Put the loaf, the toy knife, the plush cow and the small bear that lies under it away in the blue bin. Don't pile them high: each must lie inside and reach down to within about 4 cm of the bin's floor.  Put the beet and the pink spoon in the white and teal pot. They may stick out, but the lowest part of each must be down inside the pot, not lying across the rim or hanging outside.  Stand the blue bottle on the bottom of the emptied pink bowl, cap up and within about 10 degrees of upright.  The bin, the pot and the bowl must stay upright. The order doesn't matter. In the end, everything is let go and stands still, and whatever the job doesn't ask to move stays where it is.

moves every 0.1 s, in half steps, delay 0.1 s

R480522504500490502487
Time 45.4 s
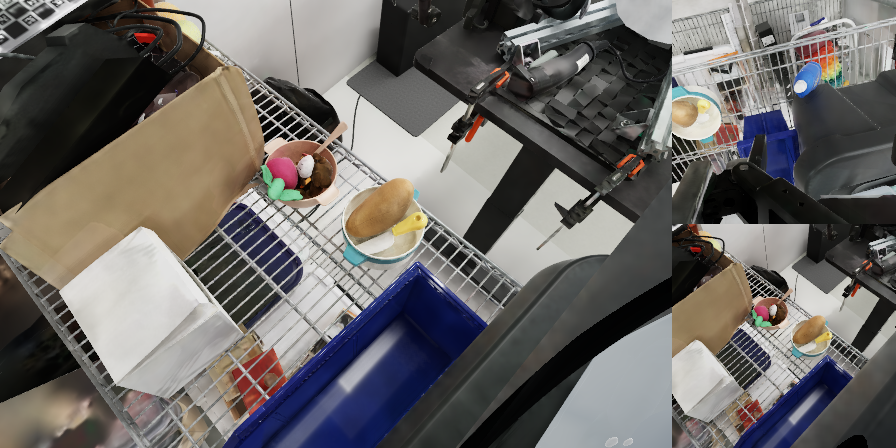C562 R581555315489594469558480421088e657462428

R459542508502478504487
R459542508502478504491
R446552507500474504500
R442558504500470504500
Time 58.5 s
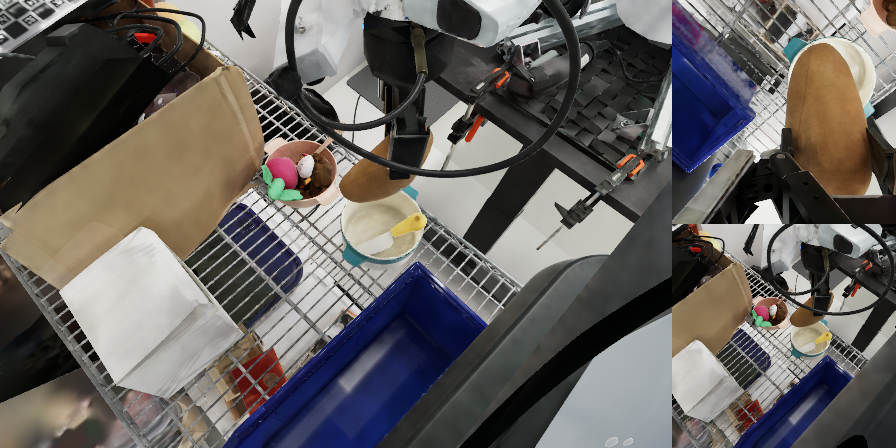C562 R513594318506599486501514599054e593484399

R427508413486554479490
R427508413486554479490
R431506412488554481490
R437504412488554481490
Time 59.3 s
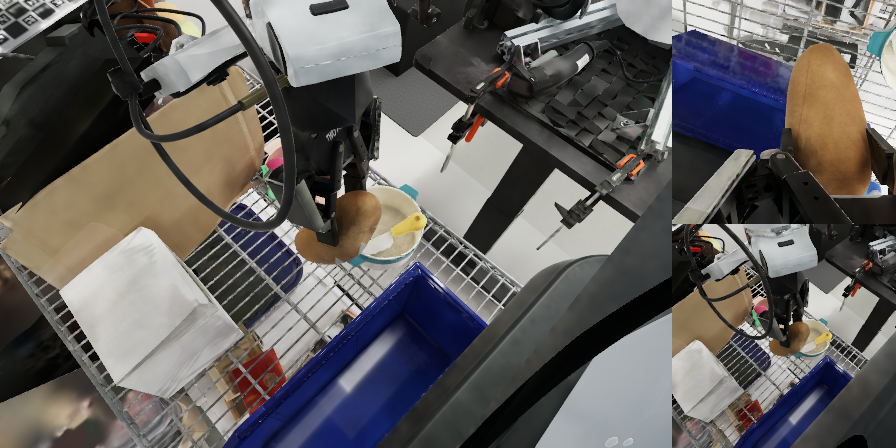C562 R499591295512593465553524581054e582501391

R472494400490554481490
R476492398490554481490
R480496399488556483490
R480500399489556485490
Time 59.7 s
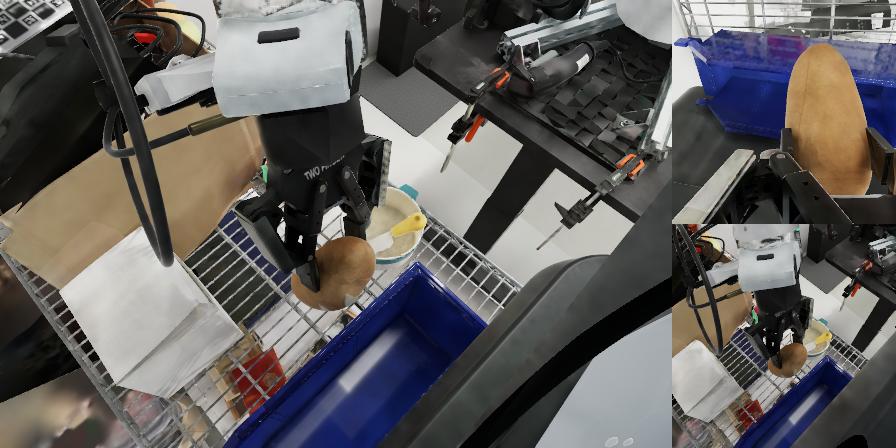C562 R497588280512588454576521561054e580508386

R483514407489556485490
R486522415489556485490
R493548422491544489490
R497570430495534492490
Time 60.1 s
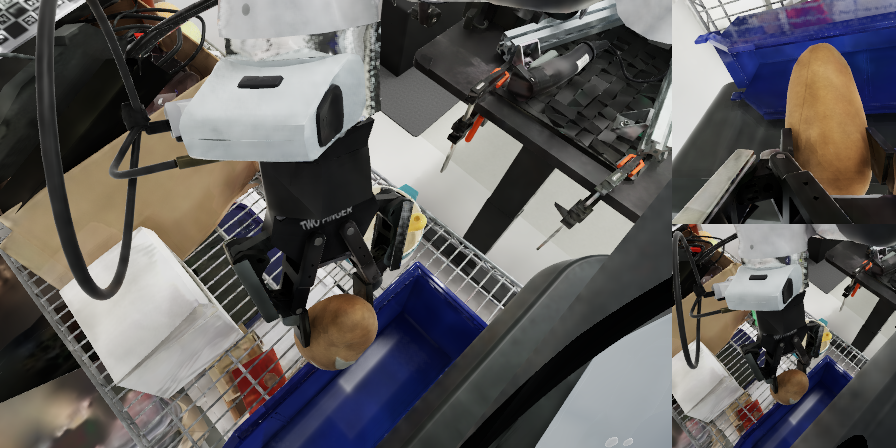C562 R497588269508584447589518541053e581512382

R502584434497524494490
R503596443498520498490
R501600450498516500490
R502604458500516500490
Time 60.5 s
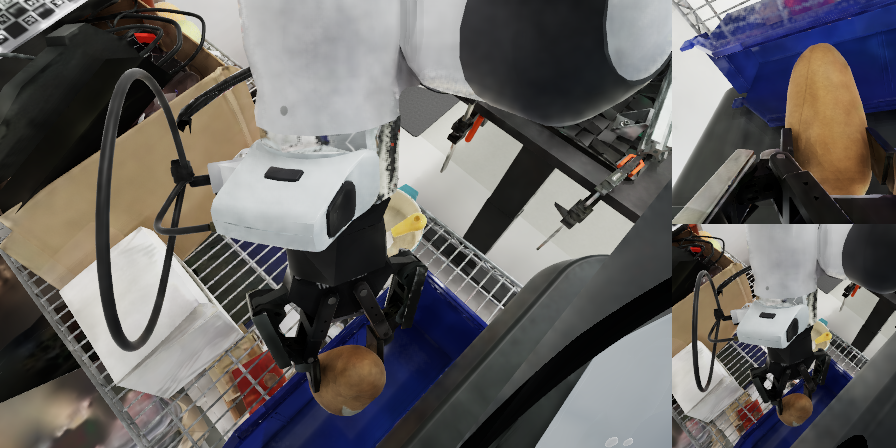C562 R500599262506583444594515532053e581518378

R499580468500512500490
R499578468500512502490
R499576468500512502490
R501576468500512502490
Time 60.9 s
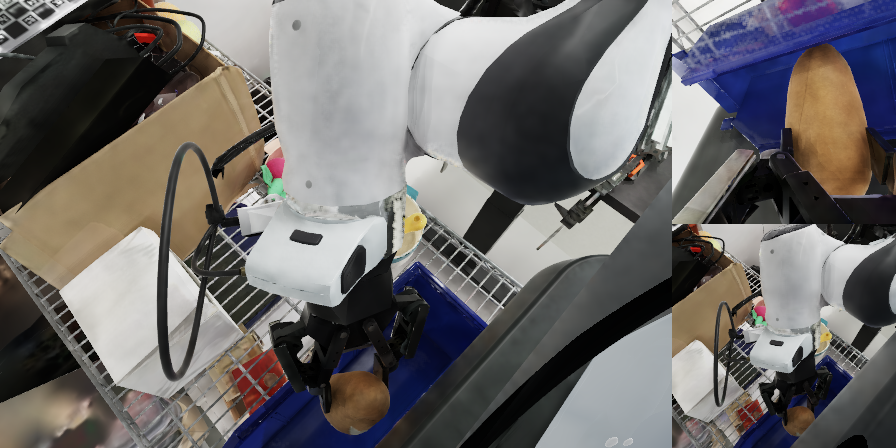C562 R502611259505582443595514528053e581524375

R501566472500510502490
R499560472500510502490
R496552476500508502490
R496544476500508504490
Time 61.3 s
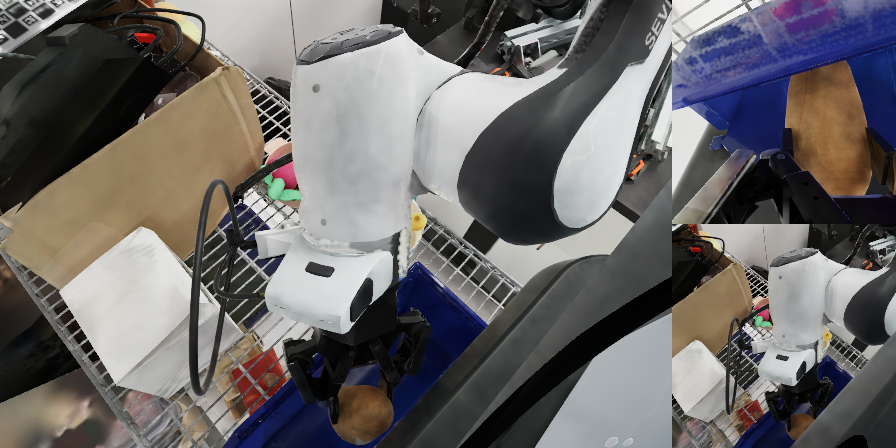C562 R504620256504582443596513525053e581530373

R494538478500508504490
R496534478500506504490
R496530480500506504490
R496530480500506504490
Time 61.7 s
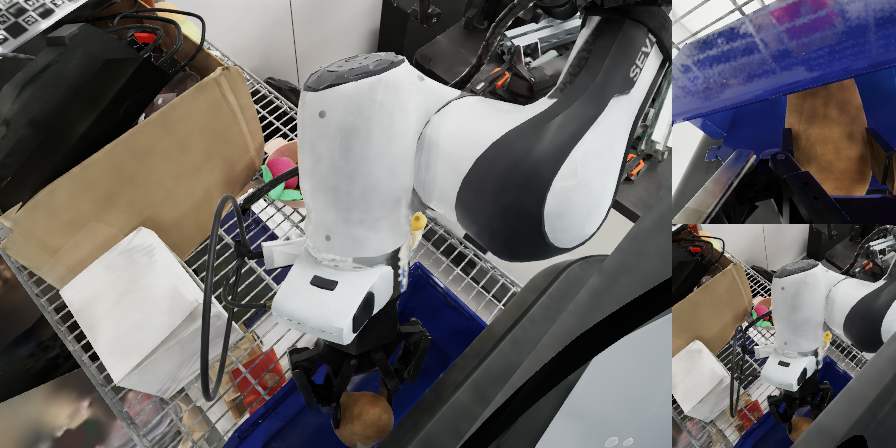C562 R504624255504582442596513525053e581533372

R496530480500506504490
R496532480502506504490
R496526482502504504490
R494522484502504504490
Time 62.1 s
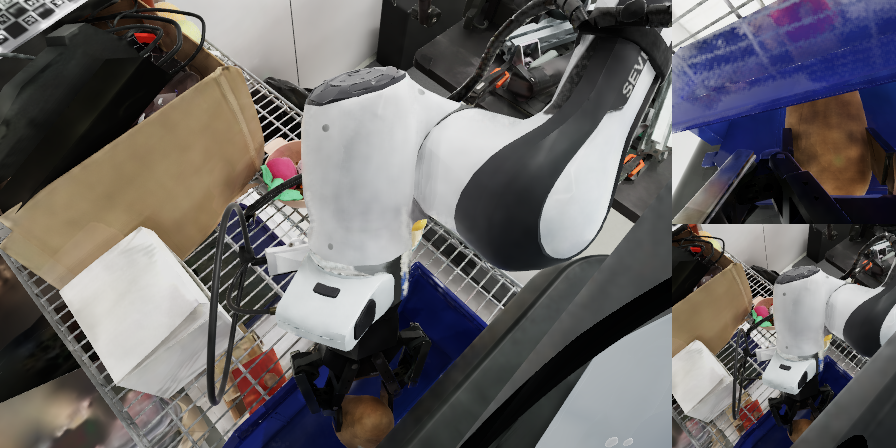C562 R504626254504581442596513524053e581535371

R495516486502504504490
R493514489502504504490
R495514488502504504490
R495514488502504504490
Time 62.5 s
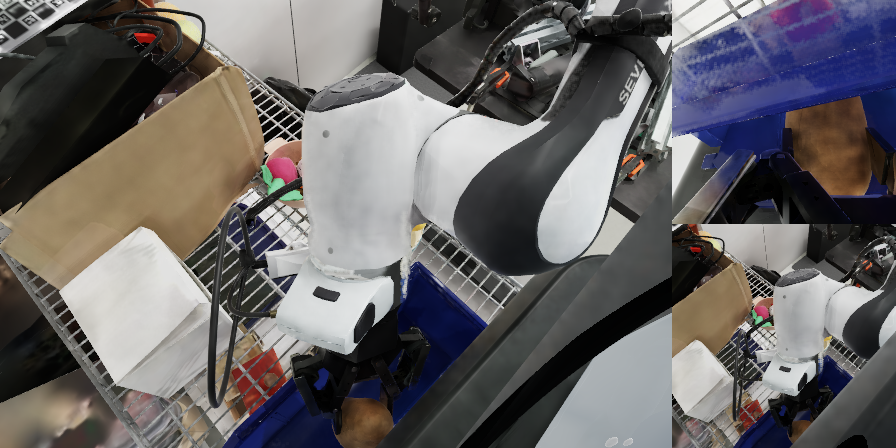C562 R504627254504581442596513524053e581537371

R497514490502504504490
R497510492
R496506496
R496502500
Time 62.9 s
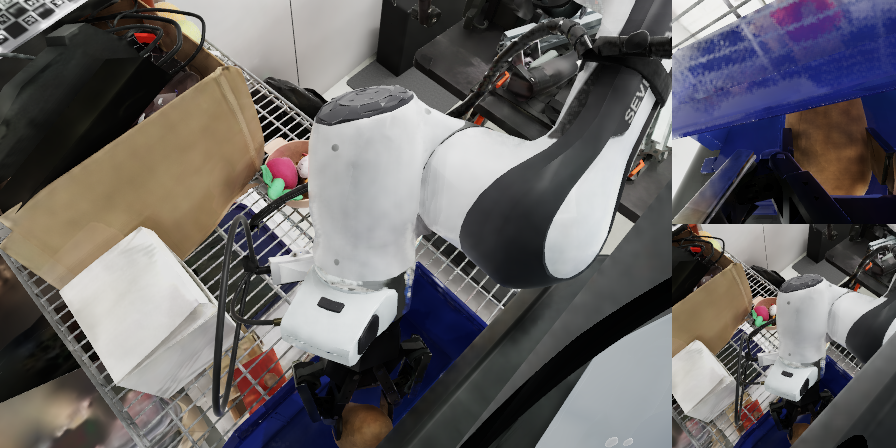C562 R504629252502582443596514523053e582539369

R494498503
R496498504
R498498504
hold
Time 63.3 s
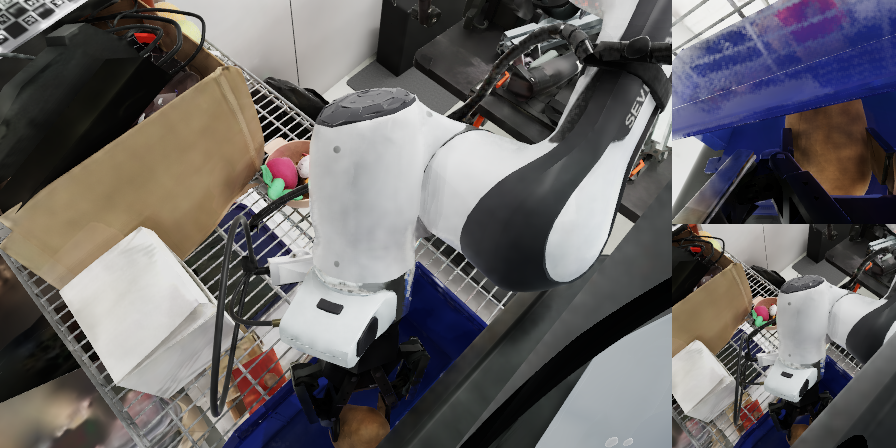C562 R503629252501582442596515522053e583539369

R502502504
hold
hold
hold
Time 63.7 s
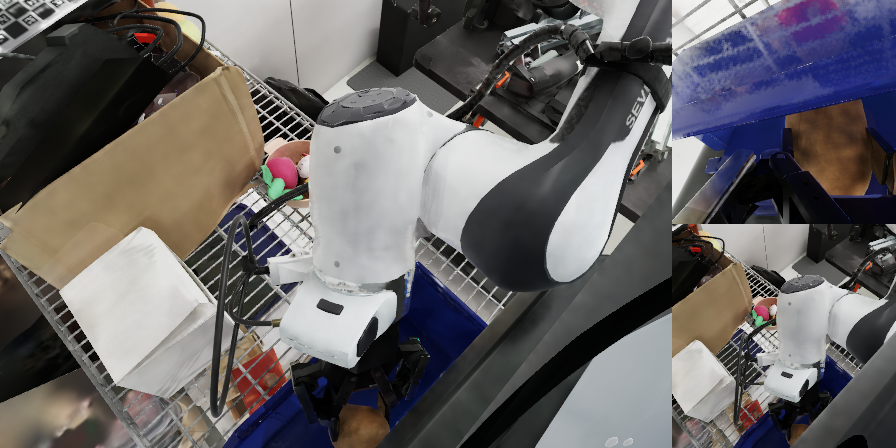C562 R503629252501582443596515522053e583539369

hold
R502500502500500498522
R502500502500500498522
R504500502500500500522
R504500500500500500514
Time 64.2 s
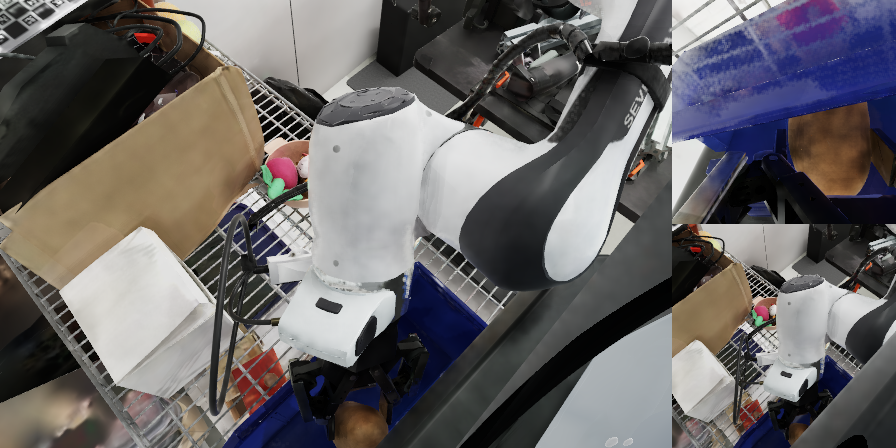C562 R503629253500582443596515522066e583539369

R504500500
R504498500
R502498500
hold
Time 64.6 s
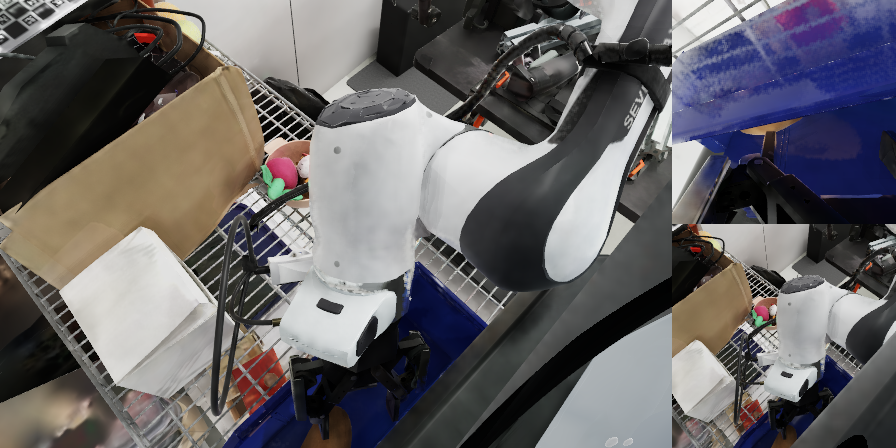C562 R503629252501582443596515522075e583539369

hold
R500496502
R500496502
R502496502
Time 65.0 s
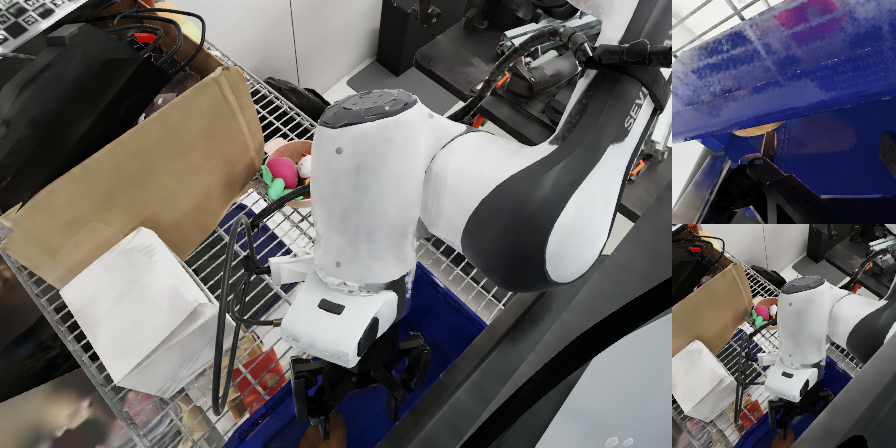C562 R503629252500582443597515522075e582539369

R489488493492500505500
R478480484483502512500
R463472475472504519500
R455470470464506522500
R454448480470494523500
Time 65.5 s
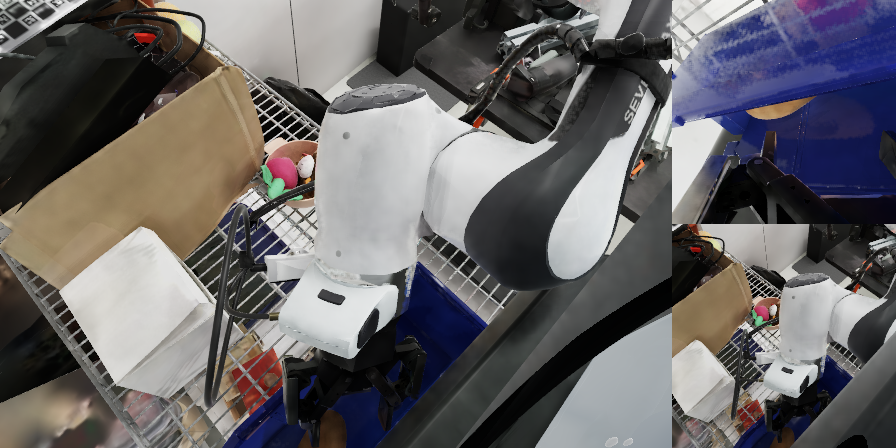C562 R500625250494577436596523518075e582539370

R451428495478482522500
R462420524490468521500
R470414545500458520500
R493440571506456518500
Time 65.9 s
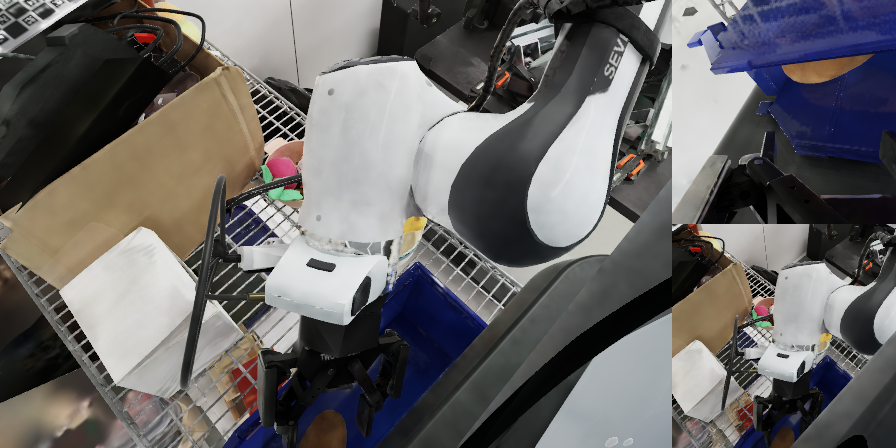C562 R494615249491569428591535522075e579537374

R511466589509458515500
R528492602511460513500
R532508579509470509500
R538516581509470507500
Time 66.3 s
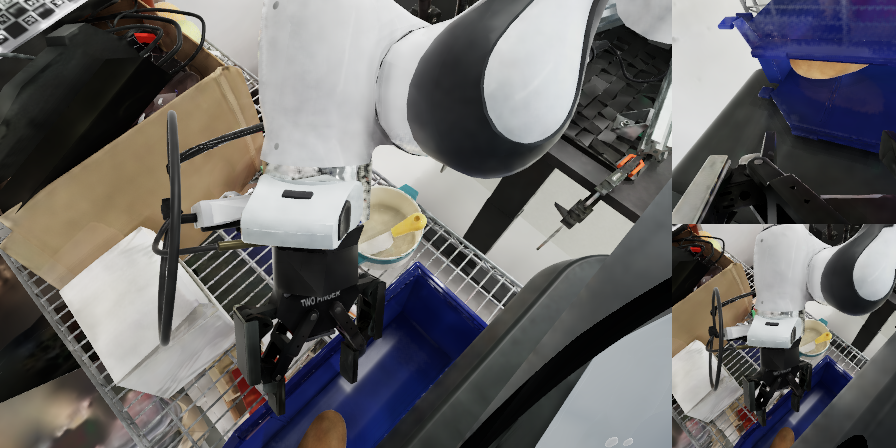C562 R493607261499570429581542540075e575527384

R542520584511468509500
R543522594511464511500
R533516575509472507500
R532514581509472507500
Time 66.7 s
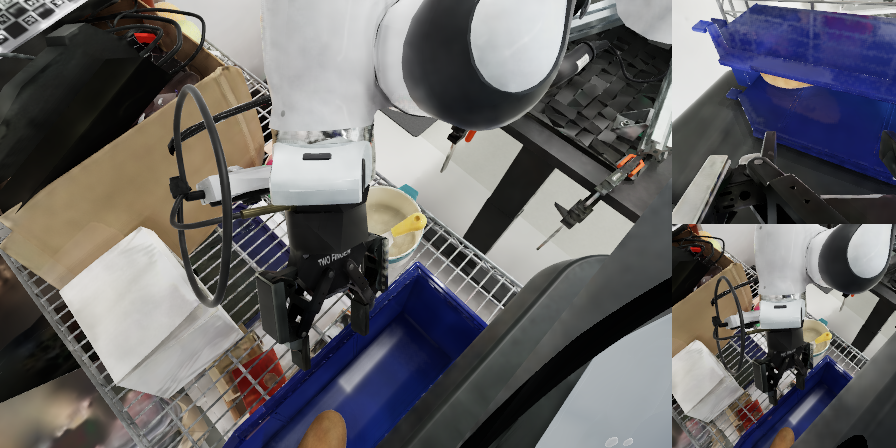C562 R497610270504573432574544551075e573521391

R534516585509470509500
R537518593509466511500
R529514576507474509500
R530514580507472509500
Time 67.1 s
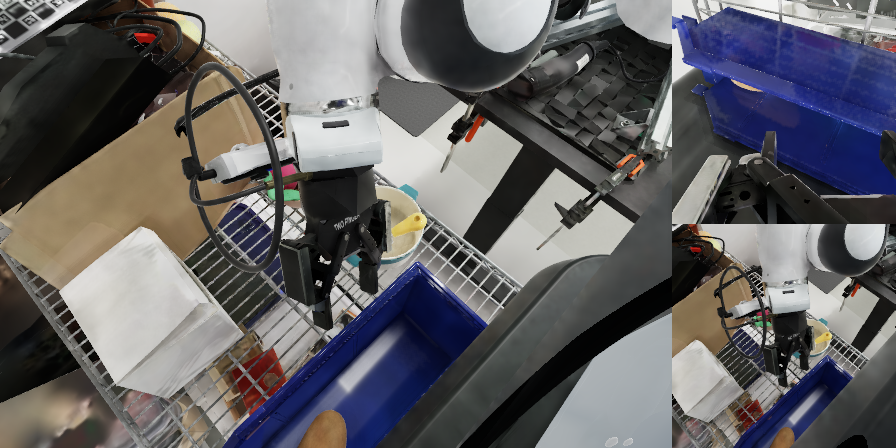C562 R501612281509576435564546562075e572515399

R532518581507468511500
R534520585509466511500
R535522591509464511500
R535522595509464511500
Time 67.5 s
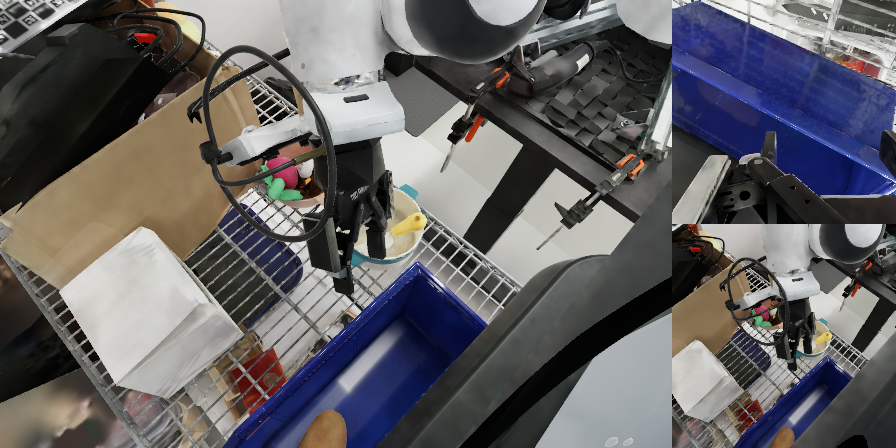C562 R506616294514579441549546574075e572511406

R535522597507464511500
R525512572505474510500
R525514572505474510500
R527516574507472509500
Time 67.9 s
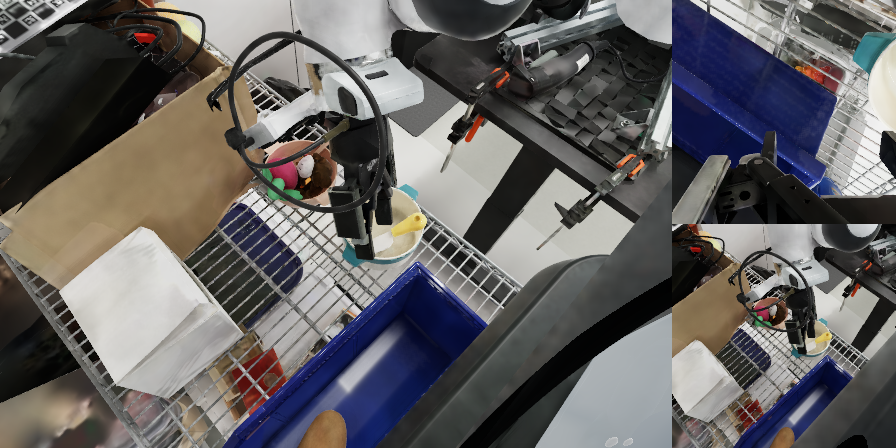C562 R511620305517582446537546581075e573507411

R530518578507470509500
R525514570505474508500e502490544
R518512563505476508500e500494546
R515508555503478506500
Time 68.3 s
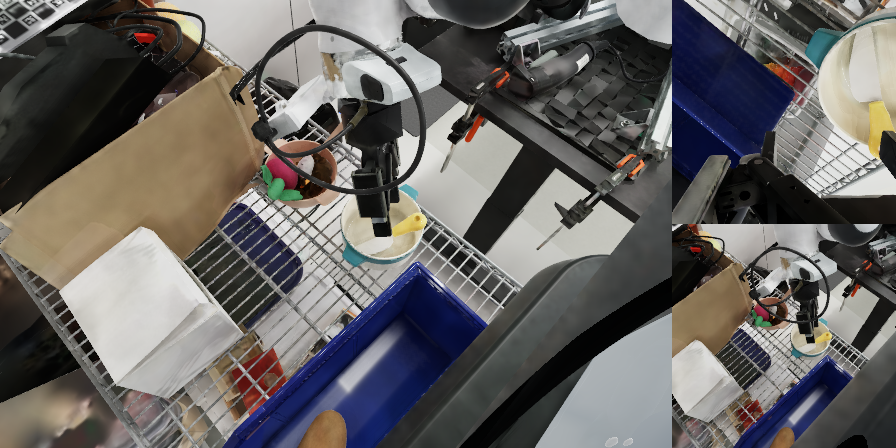C562 R516623315520585451523544587075e574505416

R510508545503482506500
R508508537502484504500
R503504530502486504500e497506528
R500500526500488504500e497508528
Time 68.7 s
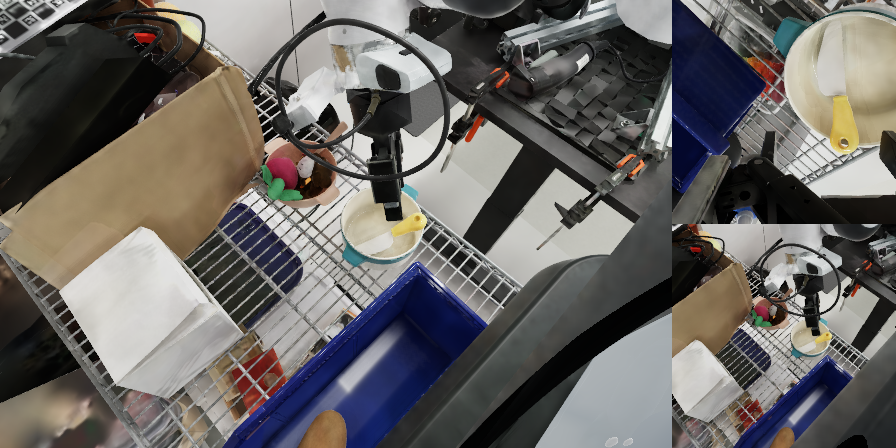C562 R519626321521587455514543589075e574504421

R496500524500490502500
R494504523
R494506521500494500500
R494506517e491520527
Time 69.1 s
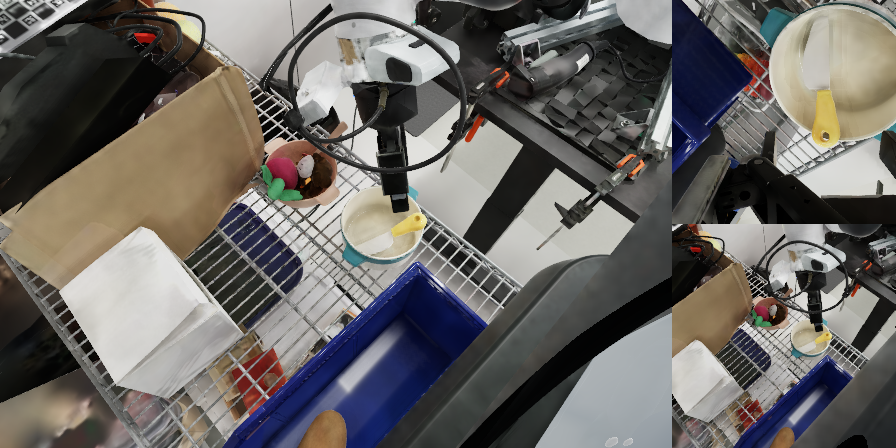C562 R520626325521588457508542590075e574504424

R493502511e490520523
R488500505
R486502501
R484502498
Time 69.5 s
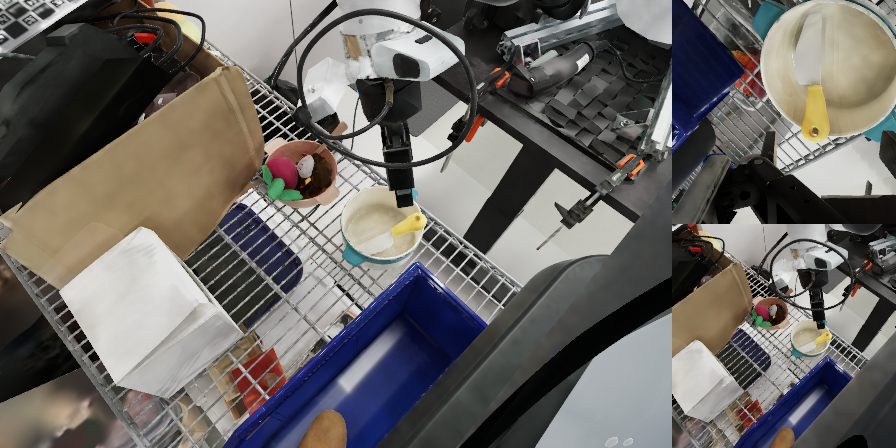C562 R521626327521588458504542591075e574504427

R486502497
R486502497
R484502498
R483502496
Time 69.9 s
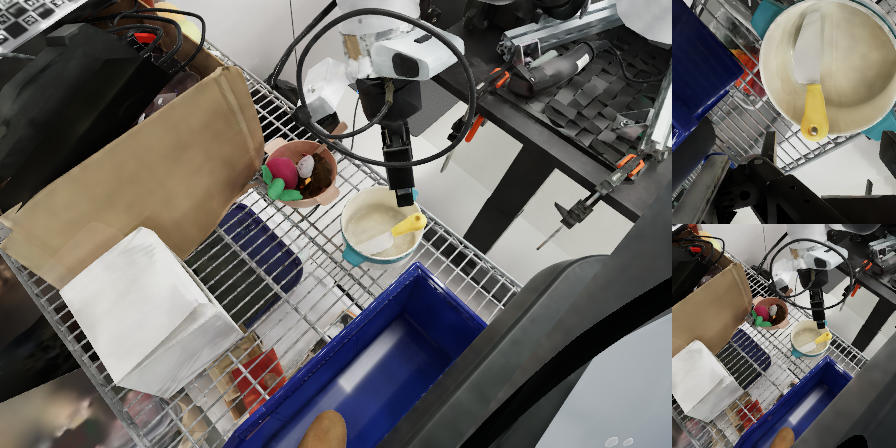C562 R521626327521588458506542591075e574505427

R485502495
R491502495
R498500496
hold
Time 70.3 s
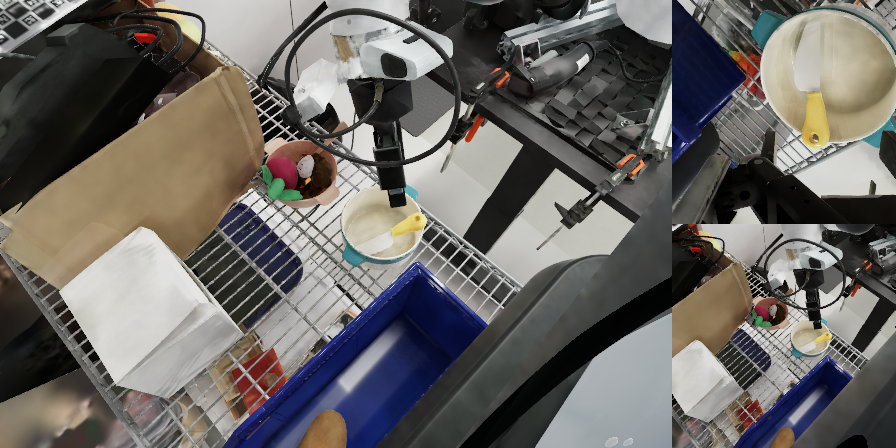C562 R519627326522587457507543590075e573506428

hold
hold
hold
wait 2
R503522492510504499461
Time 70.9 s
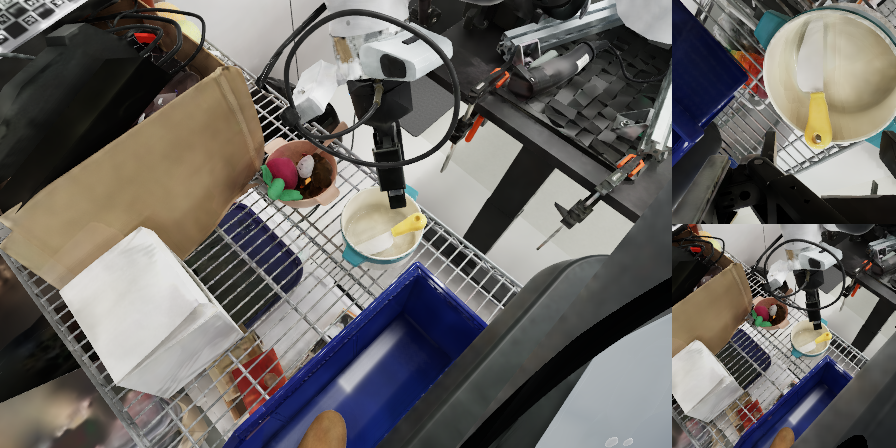C562 R519626326522587456507543590075e573507427

R506544481516510498461
R504544480516510500466
R502548476510508501476
R496546478504506504487
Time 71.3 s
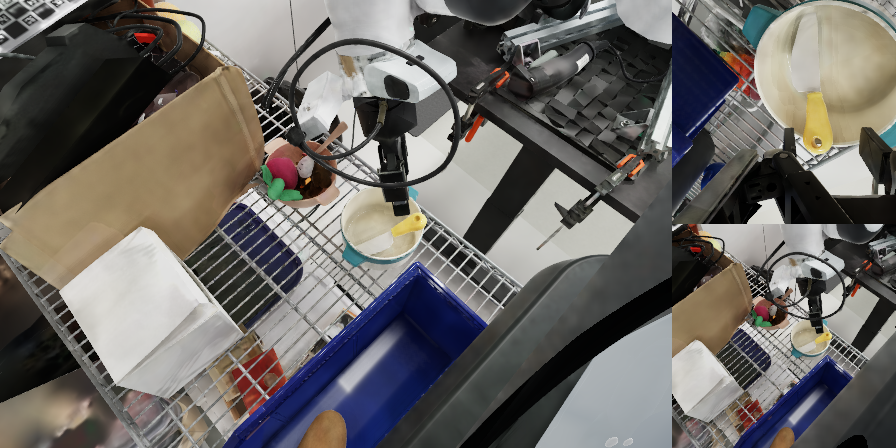C562 R522631324523589461510538592045e572507423

R492546483502504504500
R491544487
R489534489
R489530487
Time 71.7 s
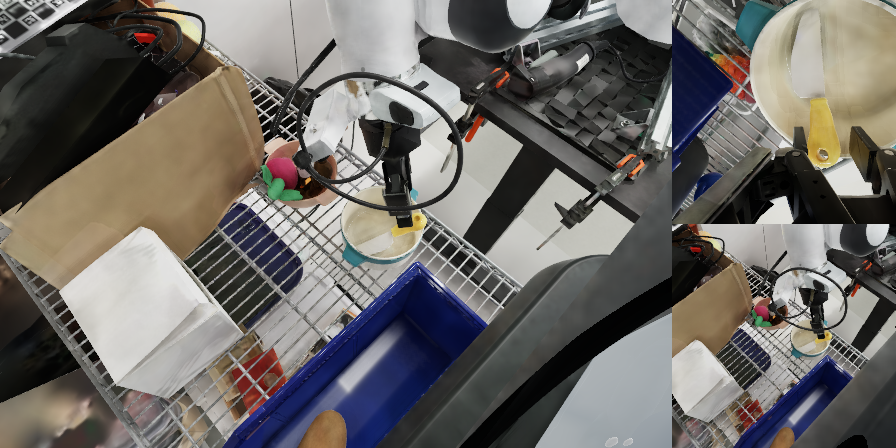C562 R523636322523590463511536593037e571509420

R489526487498504504500
R489528487498504504500
R491528487
R491530489
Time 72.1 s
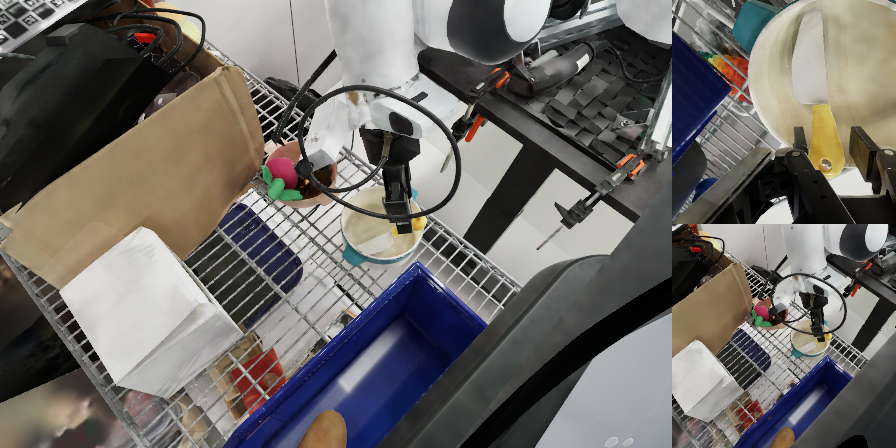C562 R523638321523590463511536593037e570511419

R491528489
R489522491
R487516493
R487512495
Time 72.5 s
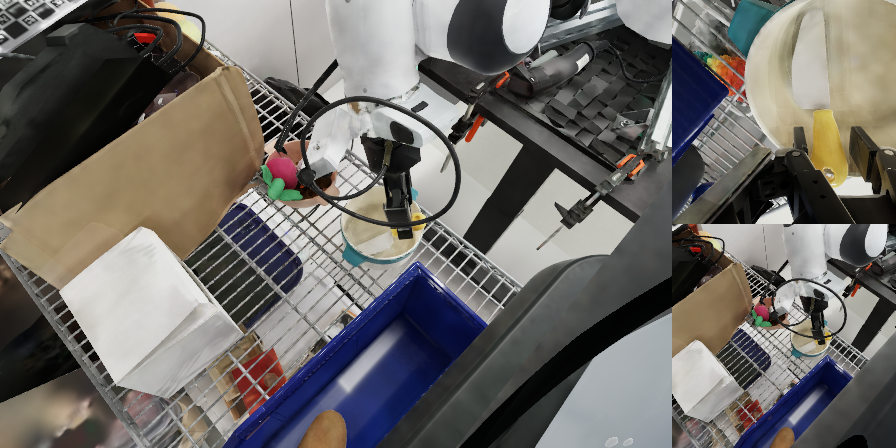C562 R524640320523590462511536593037e570513418

R487510495
R492510497
R496508496
R498504498
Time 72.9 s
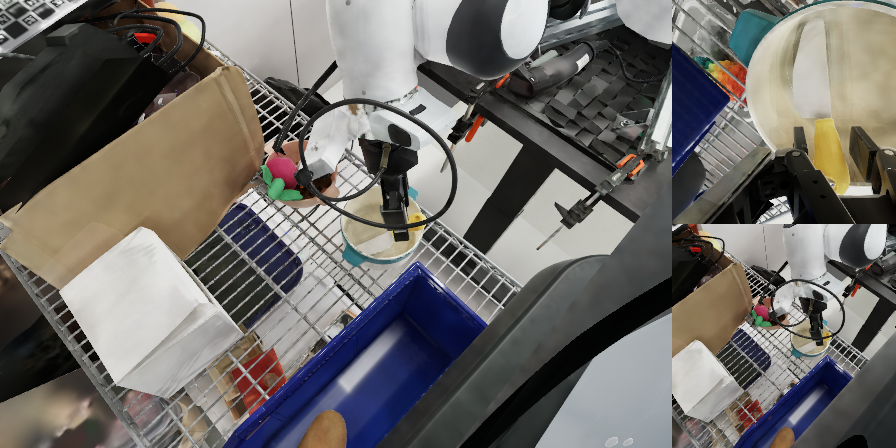C562 R523642319521590462512536592037e569514417

hold
hold
hold
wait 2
R500500502500500500463
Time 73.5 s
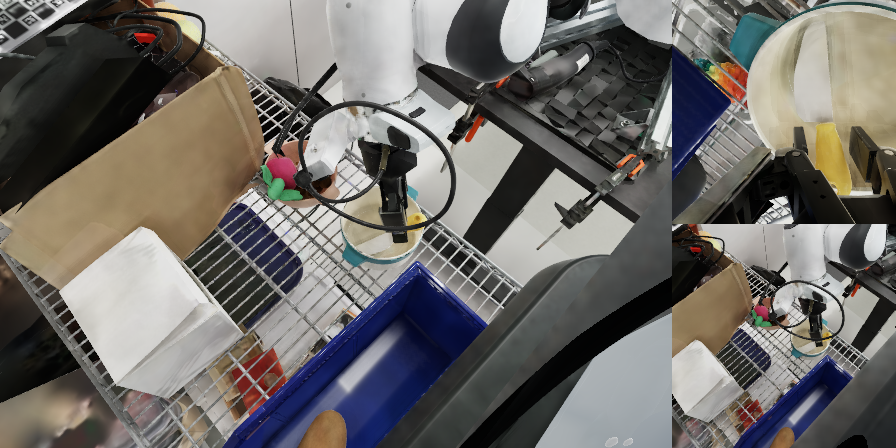C562 R522642319521590462512536592037e569514417

R500500502500500500463
R500500502500500500467
R502500500500500500477
R502500500500500500479
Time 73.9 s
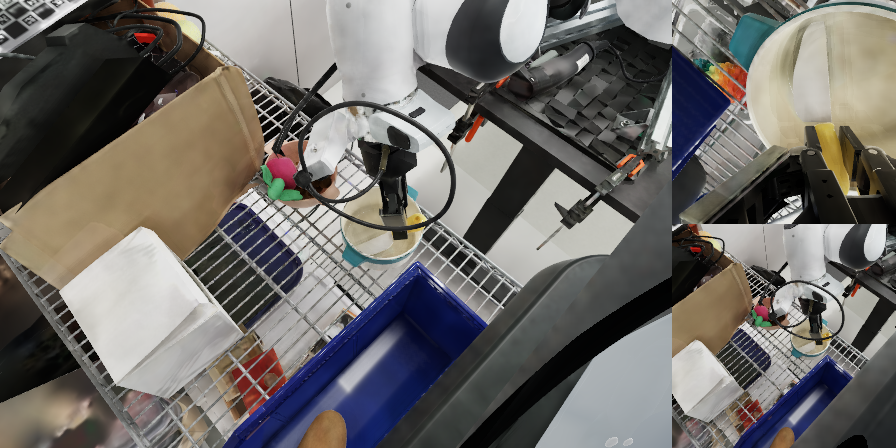C562 R522642319520590462512536592021e569514417

R502500500500500500479
R502500500500500500479
R502500500
R502500500
R502500500
R502500500
R507474505
R511446509
R513408511
R515376515
R518350520
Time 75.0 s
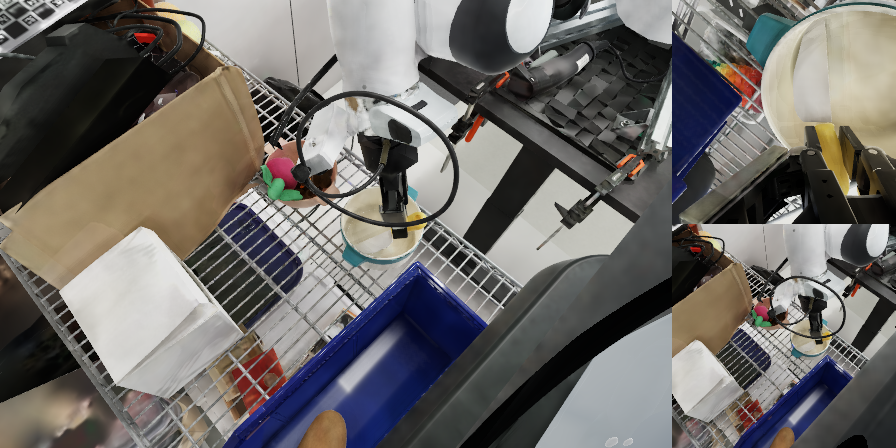C562 R521637318519590461512538592021e571511418

R522334524
R524376524504498496490
R526424524504498496490
R528468521504498496490
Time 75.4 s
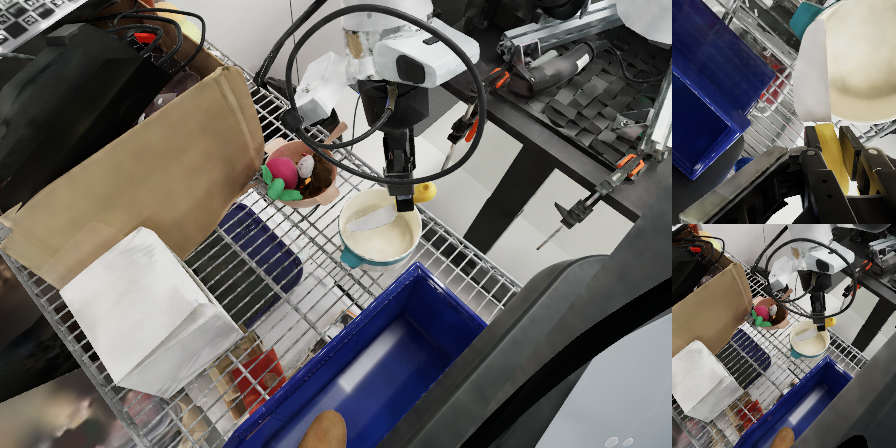C562 R520615318518590461511538592021e576500421

R528490517501500494490
R525494514501500492490
R519490512501500494490
R513488511
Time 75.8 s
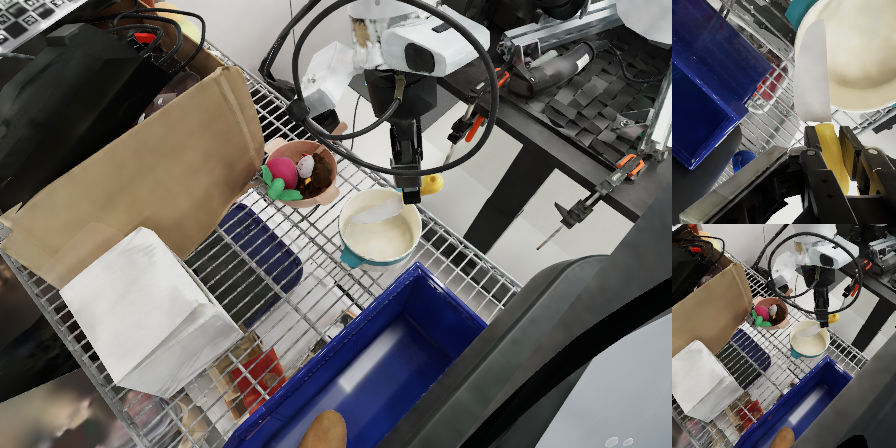C562 R522616319519590462512537592021e577498422

R509486507
R506488503
R504494502
hold
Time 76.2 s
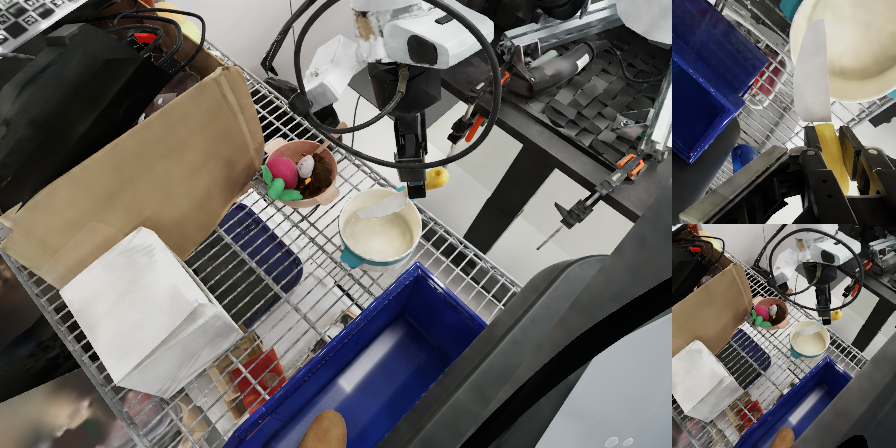C562 R524614321520590462513536593021e578496422

hold
hold
R498502498
R496502498
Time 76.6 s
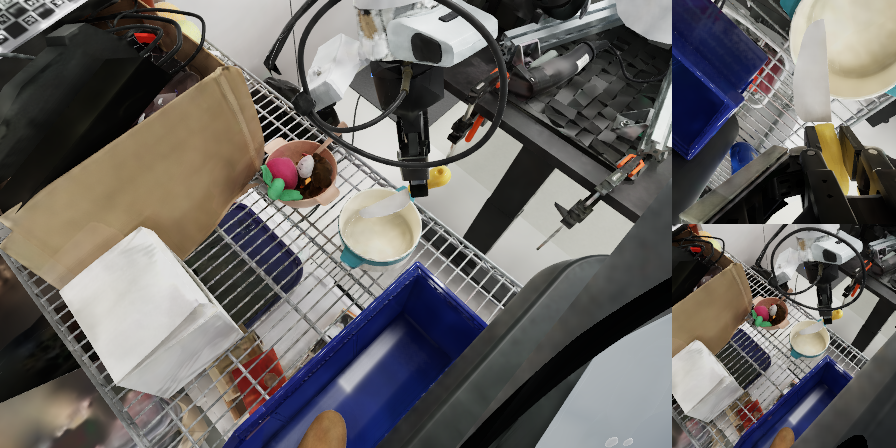C562 R524614321520590463512536593021e579496422

R496502498
R498502498
R498502498
R498502496
R498502496
R497484470498502498490
R495466444498506498490
R494456418498508498490
R493452402500510498490
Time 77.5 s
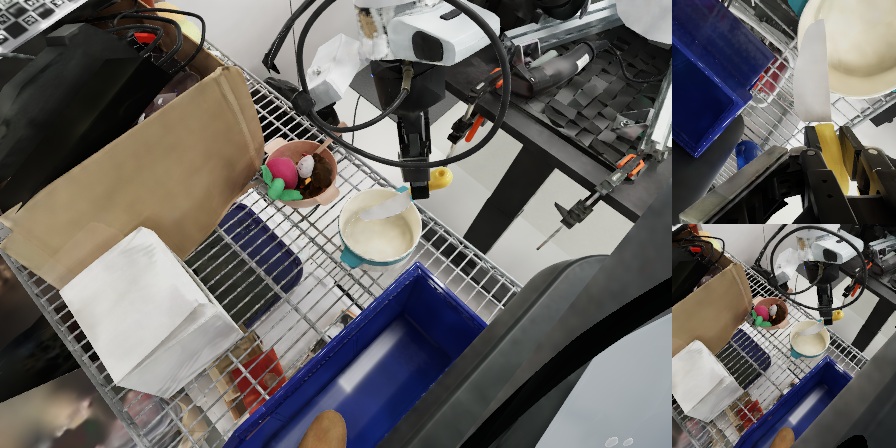C562 R524612318520590461512537592021e579496421

R492454396502510496490
R492466420502510496490
R488478421501512494490
R486490419499514492490
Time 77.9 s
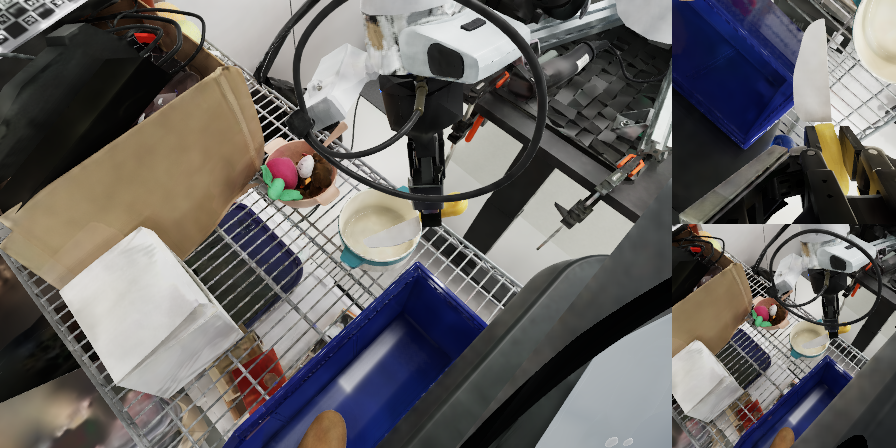C562 R525604305520589460515538591021e579496415

R485494407499514490490
R486500421499512490490
R486506415499512490490
R483512411499514488490
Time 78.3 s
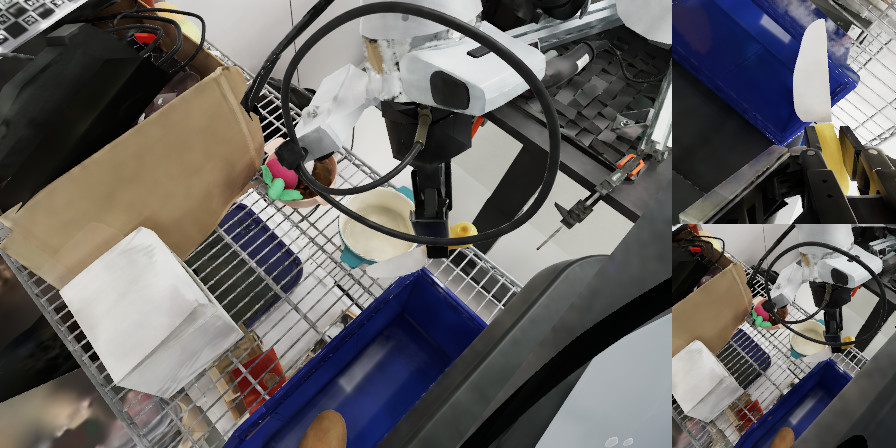C562 R525602294521588458520539590021e578499409

R482514399497516488490
R484516417499512490490
R480528416499514490490
R476538414501518490490
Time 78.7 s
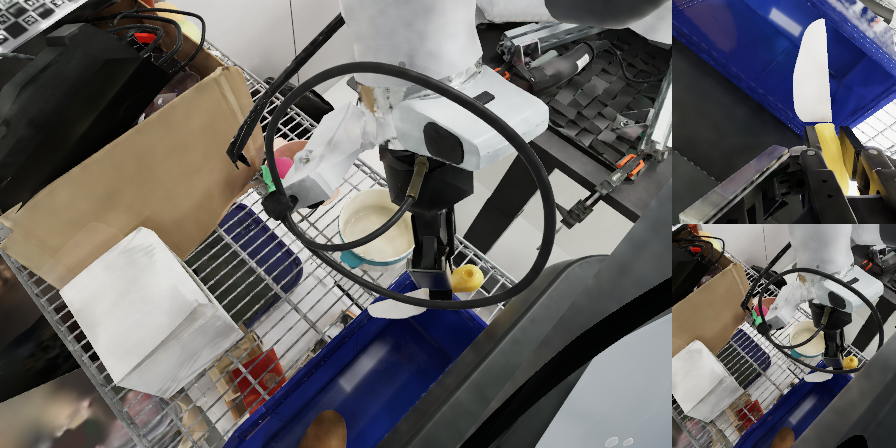C562 R524602282522586455525539588021e576505402

R473546406501520488490
R477540426501516490490
R472556438505520489490
R465572451509526491490
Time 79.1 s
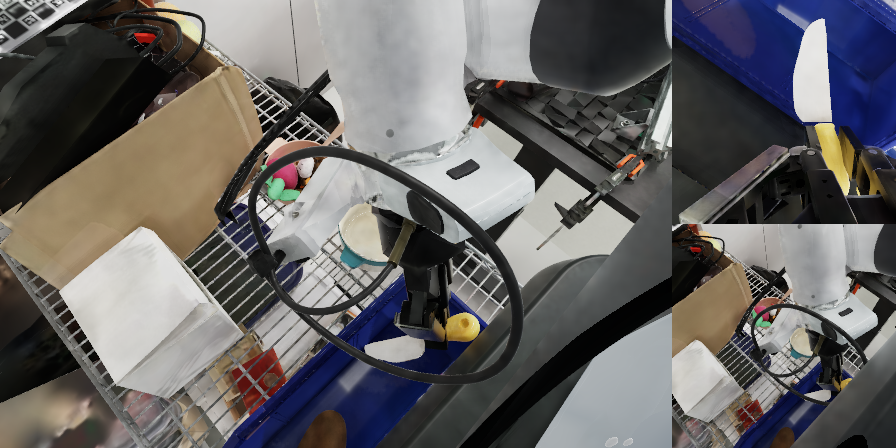C562 R523607272523585453532539586021e575513394

R457588454511532491490
R466572463509524493490
R470578463507526493490
R472580464507528493490
